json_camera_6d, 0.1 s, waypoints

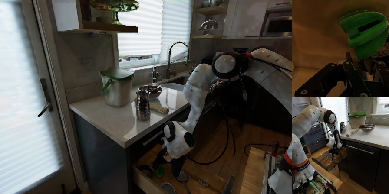R 37 417 862, -49 65 58, -51 33 -79, 29. Camera 428, 1 -93 -36
{"arm": {"position": [0.037, 0.417, 0.862], "rotation": [0.705, 0.689, -0.170, -0.512, 0.327, -0.794], "gripper": 0.029}}

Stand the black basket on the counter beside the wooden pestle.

{"arm": {"position": [0.023, 0.436, 0.869], "rotation": [0.704, 0.688, -0.176, -0.503, 0.308, -0.808], "gripper": 0.028}}
